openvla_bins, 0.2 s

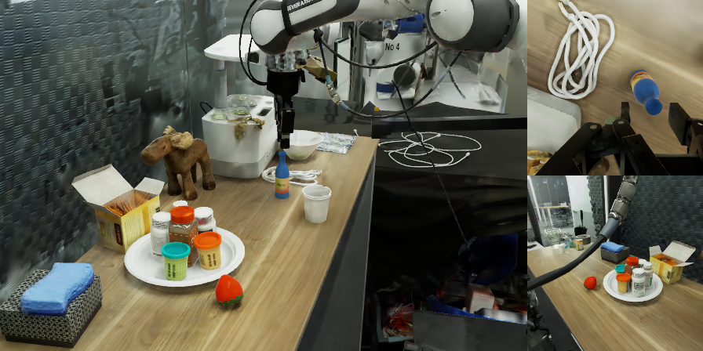R 45 -79 1268, 0 92 40, 12 40 -91, 38. Camera 569, 0 -92 -40

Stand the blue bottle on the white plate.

126 132 123 128 128 128 116
